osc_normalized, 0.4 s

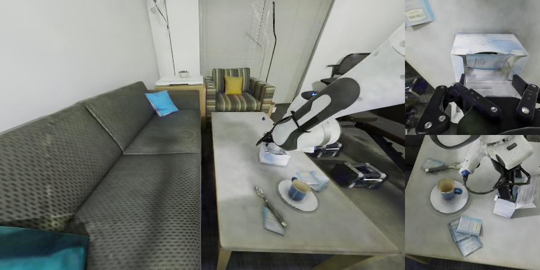R 734 -4 93, 37 -18 -91, 43 90 0, 88. Camera 266 471 521, 83 -13 -54, -17 -99 -2

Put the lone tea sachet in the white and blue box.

[0.004, -0.003, 0.001, 0.000, 0.000, 0.000, -1.00]
